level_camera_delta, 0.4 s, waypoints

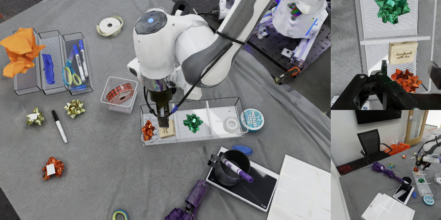R 1 767 365, 9 98 -15, 2 -15 -99, 64. Camera 863, 0 89 45, 100 0 0

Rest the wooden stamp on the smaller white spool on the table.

R496514495504495489501
